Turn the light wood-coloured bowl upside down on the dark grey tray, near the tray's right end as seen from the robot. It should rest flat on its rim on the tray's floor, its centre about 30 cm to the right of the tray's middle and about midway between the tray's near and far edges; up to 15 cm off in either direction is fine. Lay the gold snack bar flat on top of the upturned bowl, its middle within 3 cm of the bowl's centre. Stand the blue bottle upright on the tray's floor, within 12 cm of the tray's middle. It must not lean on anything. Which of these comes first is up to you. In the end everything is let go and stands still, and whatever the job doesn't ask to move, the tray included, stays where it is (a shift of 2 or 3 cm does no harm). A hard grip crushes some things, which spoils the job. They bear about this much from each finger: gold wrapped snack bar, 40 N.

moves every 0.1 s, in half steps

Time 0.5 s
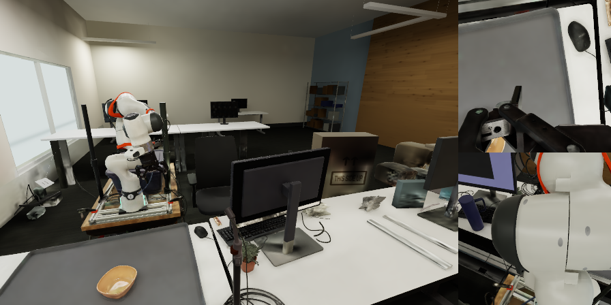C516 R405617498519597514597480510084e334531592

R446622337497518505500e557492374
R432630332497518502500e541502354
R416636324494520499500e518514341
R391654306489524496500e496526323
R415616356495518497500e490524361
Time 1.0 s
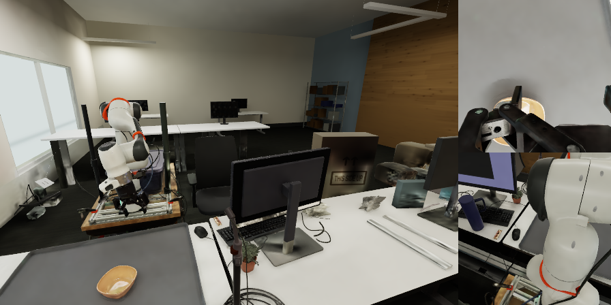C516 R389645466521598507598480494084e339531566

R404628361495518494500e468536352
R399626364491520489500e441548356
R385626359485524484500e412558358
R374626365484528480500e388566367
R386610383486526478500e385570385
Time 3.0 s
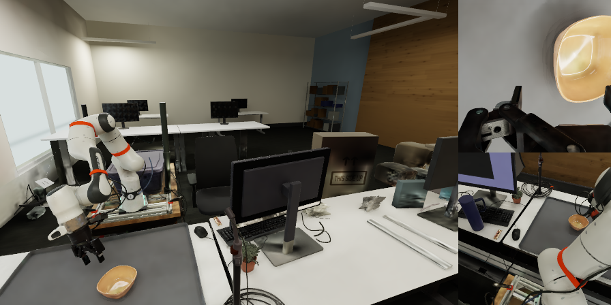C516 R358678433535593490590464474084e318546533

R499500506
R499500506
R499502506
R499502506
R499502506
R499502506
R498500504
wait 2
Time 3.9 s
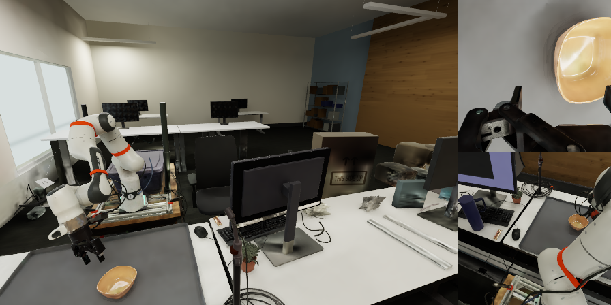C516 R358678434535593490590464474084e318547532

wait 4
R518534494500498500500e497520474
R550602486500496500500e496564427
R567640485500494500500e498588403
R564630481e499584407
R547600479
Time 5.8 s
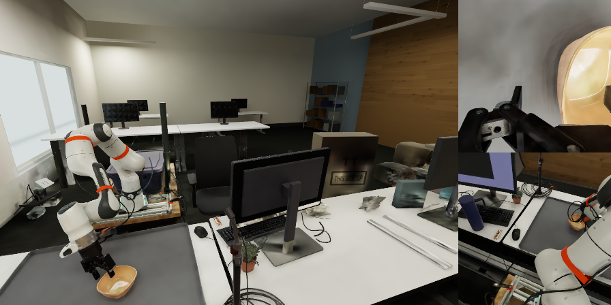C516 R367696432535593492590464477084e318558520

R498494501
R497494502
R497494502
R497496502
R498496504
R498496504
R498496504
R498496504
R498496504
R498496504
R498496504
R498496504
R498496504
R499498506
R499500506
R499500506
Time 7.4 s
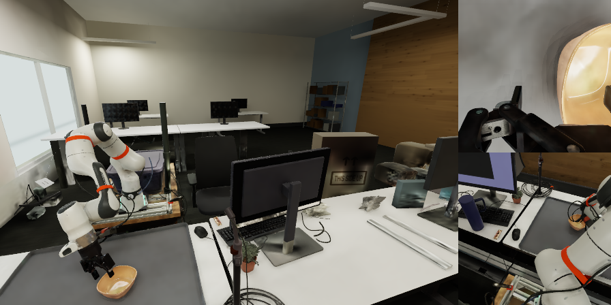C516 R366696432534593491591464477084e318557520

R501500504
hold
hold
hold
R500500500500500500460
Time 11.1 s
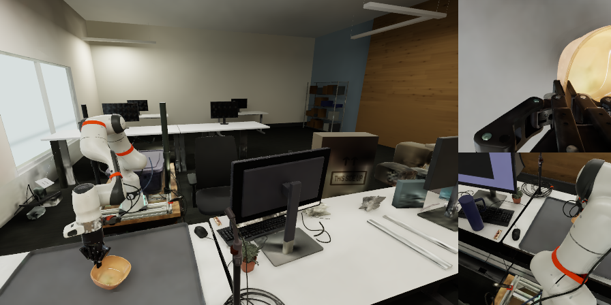C516 R360680434504600493598495483004e332546531

R439442471493492553496
R432454465495492552496
R426456461493492553496
R425456459495492555496
R424456458495492555496
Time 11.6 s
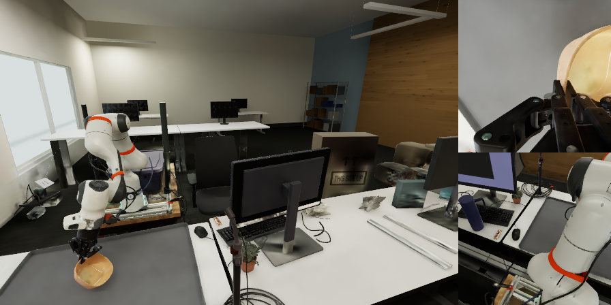C516 R342673432466594490594532488004e337544534

R424458458493490553496
R422464455493490553496
R451476460494492538496
R450482458495494539496
R444484455495492542496
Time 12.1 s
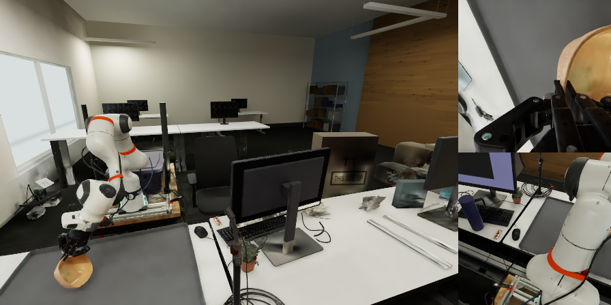C516 R327667430441580487581558492004e340545533

R460488455494494535496
R454488454494492538496
R446482453495492542496
R433476450494490551496
R431476450495490555496
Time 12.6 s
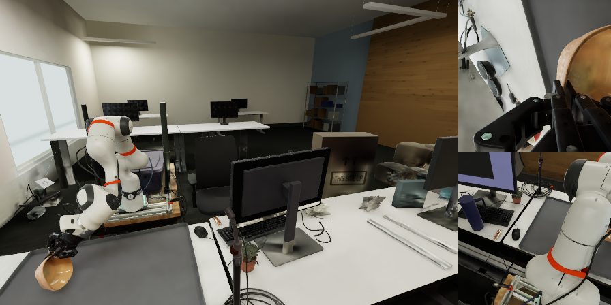C516 R314665428425564483566575495004e341547530

R433482450493490556496
R439488451493490556496
R446498451494488558496
R452506451494488558496
R463518453494488558496
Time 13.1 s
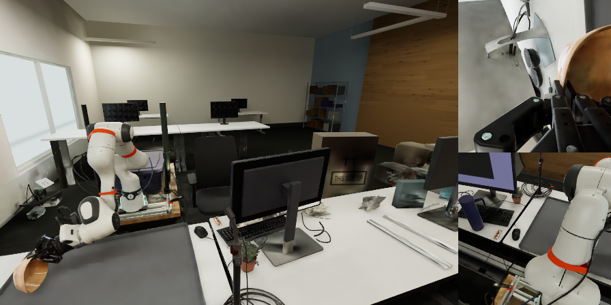C516 R298662426409535478536593497004e345553524

R474524454493488553496
R488520456495490542496
R500520457494490538496
R505514458493490536496
R508510461494490535496
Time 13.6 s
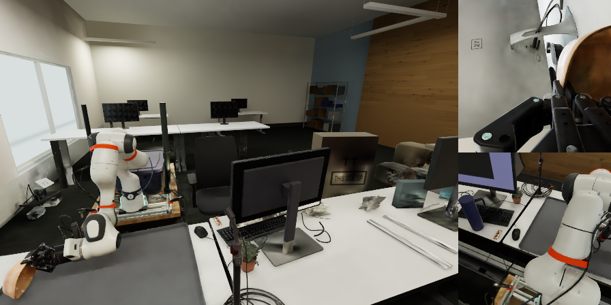C516 R291667424404508473509600497004e351566515

R510510464493492531496
R514510466495492532496
R517510466493490533496
R517512466493490536496
R518512468495490532496
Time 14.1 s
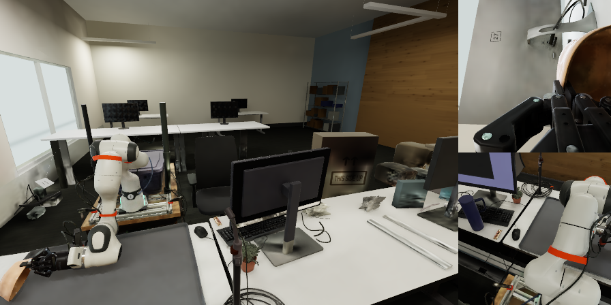C516 R290670423405491471492600497004e355575510

R519510470496492524496
R521504468495492514496
R519496470495494509496
R521490471495494507496
R520490474495494507496
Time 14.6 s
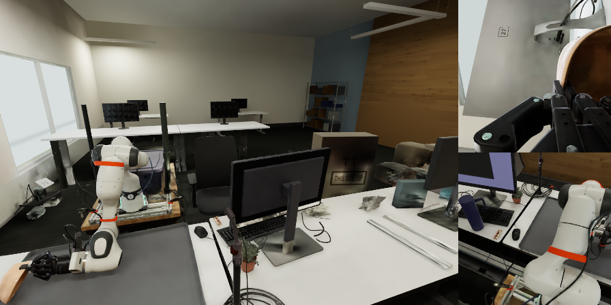C516 R291671422406485470486599496004e357581508

R517496479497496505496
R513502487
R505506493
R499506498
R496504501
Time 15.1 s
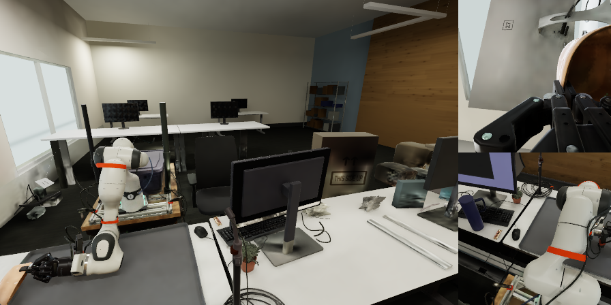C516 R293671419407482468483598494004e359583508

R495500504
R497496502
R500496503
R500498503
R500504503
R500510503
R501514502
R501520502
R501526502
R501526502
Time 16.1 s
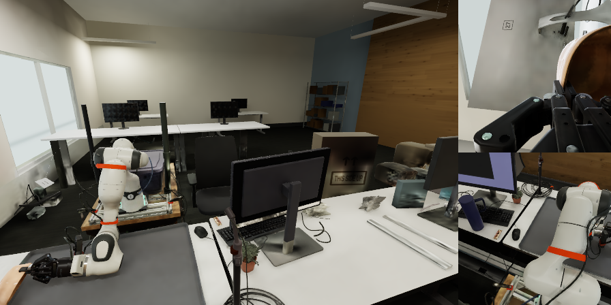C516 R293671419407482468483598494004e359584508

R501530502
R501530502
R501528502
R501528502
R501530502
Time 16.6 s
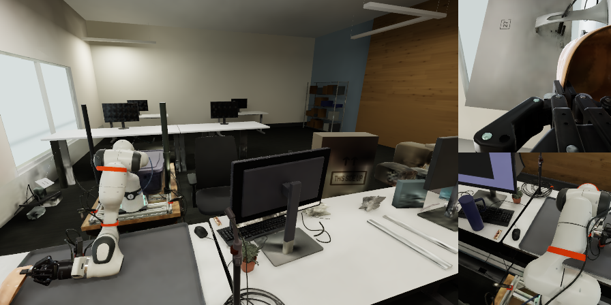C516 R293674419407482467483598494004e359586507

R501528502
R500530503
R500534503
R500536503501502494496
R498542504499502493496
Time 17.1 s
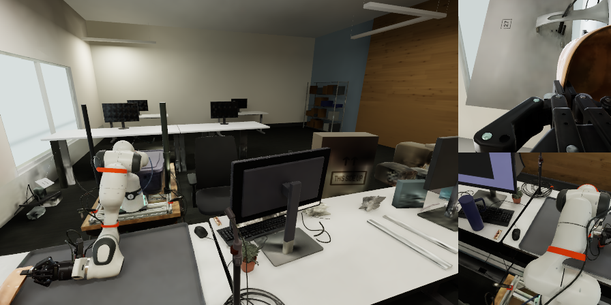C516 R293675419407481467481598494004e359588507

R498546504499502493496
R498548504499502493496
R497554502499502493496
R497560502501502492496
R497560502501502492496
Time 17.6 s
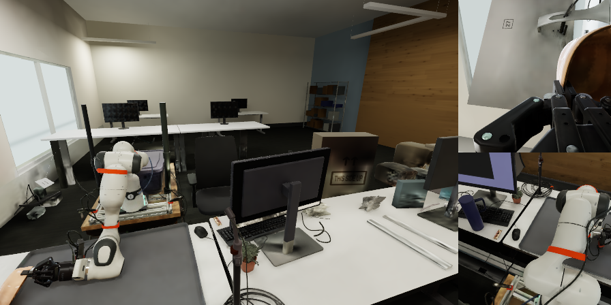C516 R294675419408479468480598493004e360589506

R495560504501502489496
R500500500500500500496
hold
hold
hold
R512506506504500489540
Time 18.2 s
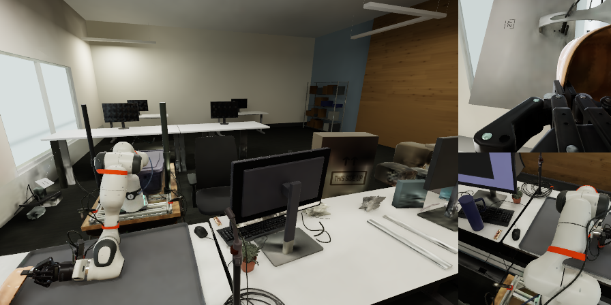C516 R294675419408478468479598493004e360589506

R525512509506500478540
R534518514510502467540
R537520522514504459540
R535524529517504454540
R527526532522504450540
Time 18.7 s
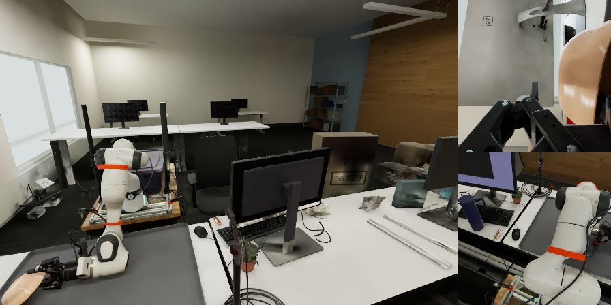C516 R300679418406495466496600496058e359583508

R515530532523504449532
R505532532525504448520
R497536528525502448508
R493538526525502448500
R497544525523502452500
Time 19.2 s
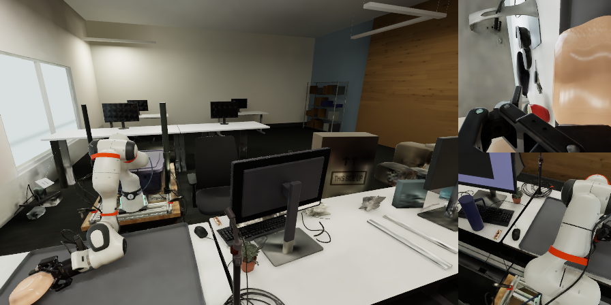C516 R301687418409526467525597506084e352573511

R503546526521502453500
R507544525521502458500
R511538524519502462500
R516524523515500471500
R520510522513500475500
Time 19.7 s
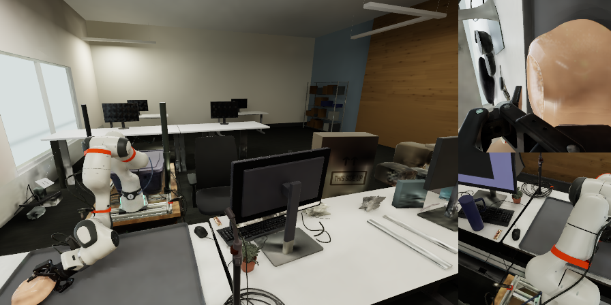C516 R301695419417547470545588513084e345569511

R527504525511500479500
R531500527512500480500
R535498529512500480500
R536498530512500480500
R538496529512500480500
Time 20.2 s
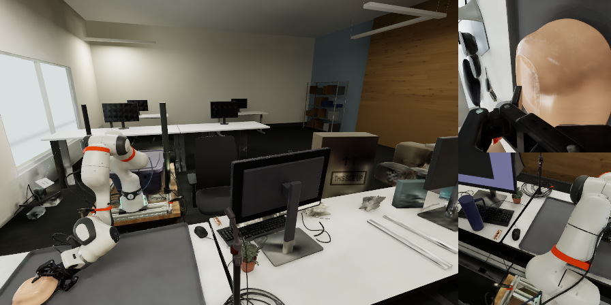C516 R305696421421555472552584516084e343567512

R539496530511498481500
R542494531511498481500
R544490534510498480500
R551480536511500479500
R558468538511498479500
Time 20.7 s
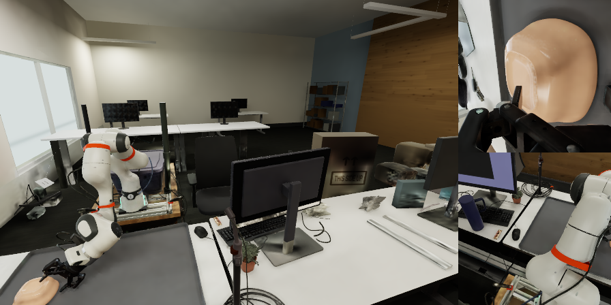C516 R312697423426562474559579518084e343564514

R568442541512498480500
R577422544511498481500
R578392545509498483500
R574370546509498485500
R546396543508498491500
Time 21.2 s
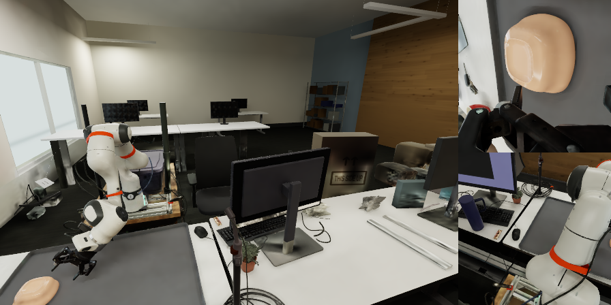C516 R326683426432569476566572520084e343555522

R522430538506498495500
R504468535506498498500
R498494530509498498500
R498500524509498498500
R501498517506498498500
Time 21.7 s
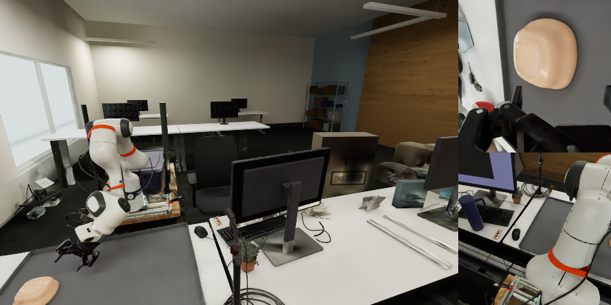C516 R328677429432570476567572521084e342550527

R501494512
R502492509
R502490506
R501490504
R501494502
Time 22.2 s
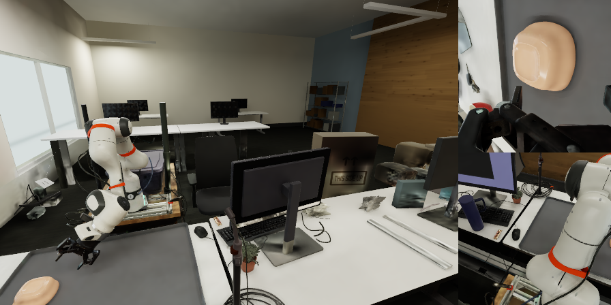C516 R328677431433571477567571523084e341549528

hold
hold
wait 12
R509500495500496500500e503502498
R537492486501482502500e508498504
R582480474502460506500e517492512
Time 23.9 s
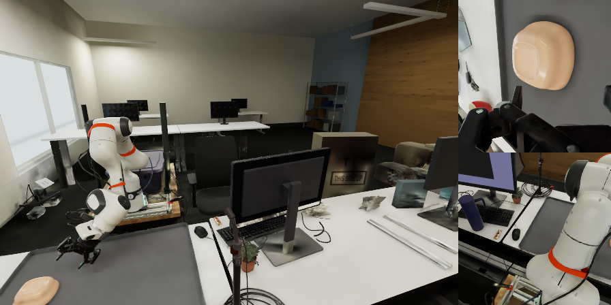C516 R329676431434571477567570524084e341548529

R637462464504434512500e528486523
R691442462504410518500e540478538
R741422474504390525500e546468556
R784404499502372532500e547460573
R706420514500404526500e531464562
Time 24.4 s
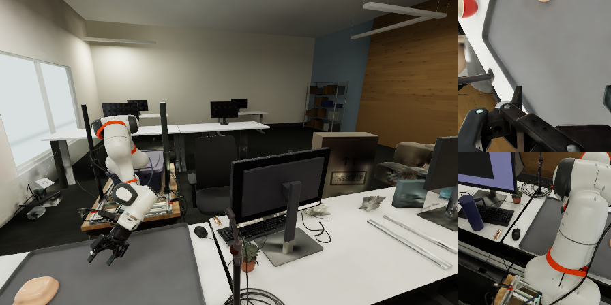C516 R371668424452566443532574559084e349546533

R724416546497394532500e525460572
R754410578495376542500e523458581
R695430568496402534500e513466566
R730422612490390543500e516464579
R757416657483372554500e513462589
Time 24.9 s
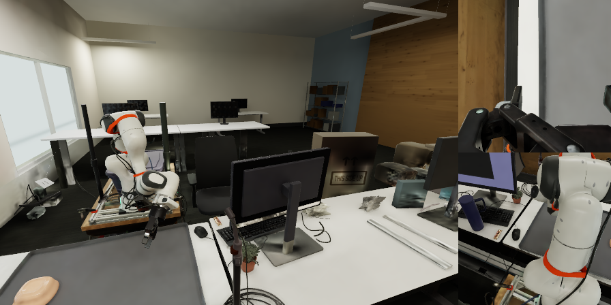C516 R411657434482559421480576561084e355542543

R697432633485398542500e507468573
R709428680479388547500e502466584
R710426724469374555500e496466592
R653442680473400544500e492472575
R648442719464394546500e488470583
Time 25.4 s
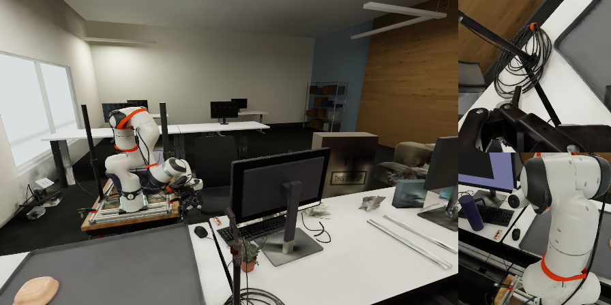C516 R459646470533550420424564509084e358537556

R637446751455384553500e482470588
R595458697464410541500e480476569
R584458721457406539500e474476574
R564464734449402542500e469478575
R551470754443394544500e465478575
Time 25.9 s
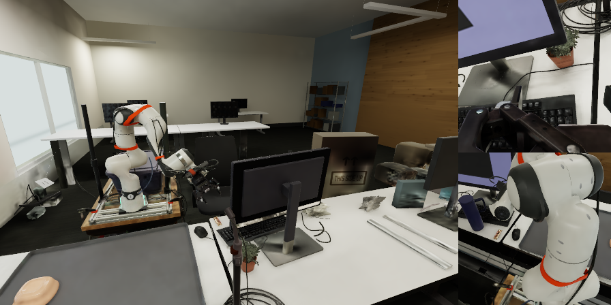C516 R481642513566546441425536444084e357534567

R532472746441400538500e461480574
R510474711446412532500e458482566
R492478656454432523500e459484555
R482482598467454516500e465488540
R481486548479474509500e473492527
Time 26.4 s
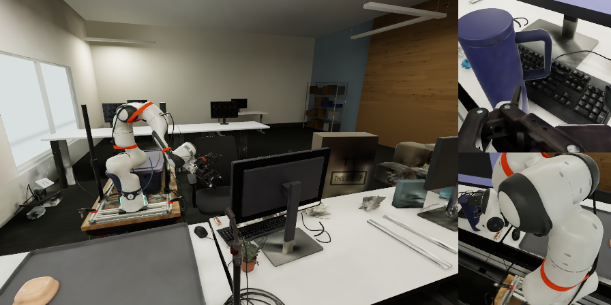C516 R486640548581546464457505410084e354532575

R481488515487486505500
R482490499492494503500
R484490495494496502500
R484488500496496501500
R486488501496496501500
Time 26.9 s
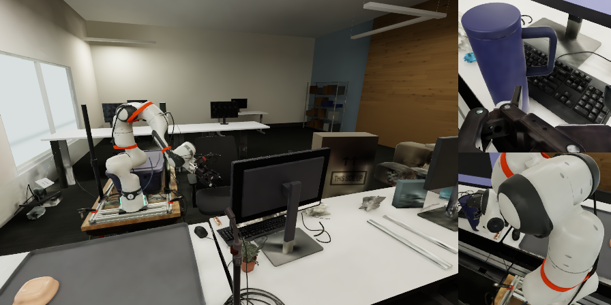C516 R486640549582546465460502408084e354532576

R487488500
R490488500
R493492501
R496496501
hold
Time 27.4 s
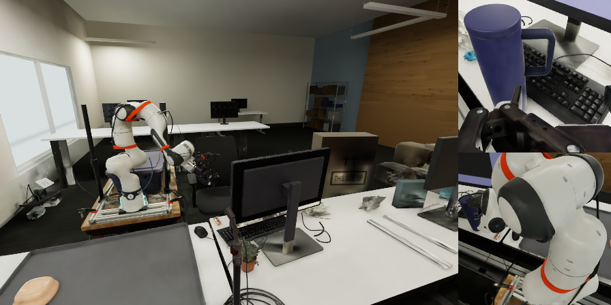C516 R484638549582546465461500408084e351532578

hold
R503504500
R504502499
R504502499
R504502499
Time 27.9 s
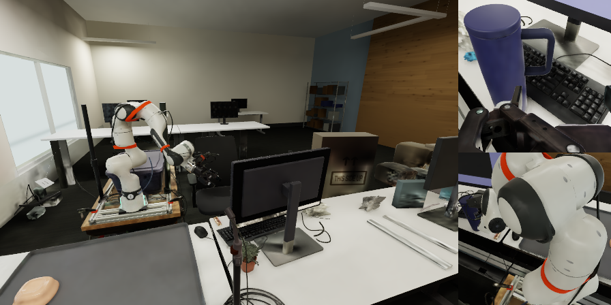C516 R483638549582546465461500408084e351532578

R506502501
R506502501
R506502501
R506502501
R506502501
R506502501
R506502501
R506502501
R506502501
R504502499
R503504500
R503504500
R503504500
R503504500
hold
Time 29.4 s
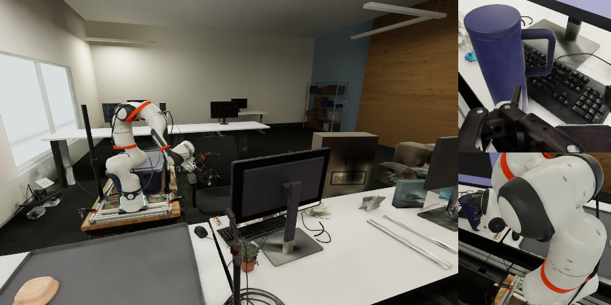C516 R484638549582546466461501408084e352532577

hold
hold
hold
hold
R524510489497498500460
R548522477497498500460
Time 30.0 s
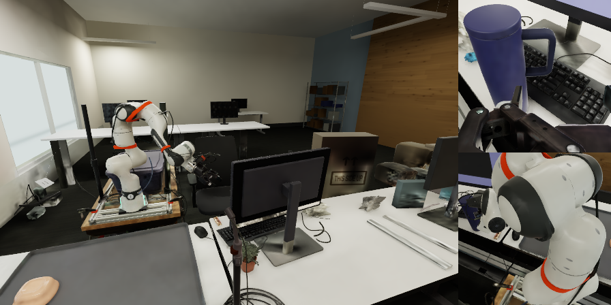C516 R485638549582545466461501408076e353532576

R567532468498498501460
R562536469500498503470
R561540468498498504485
R554536468498498504495
R547528473
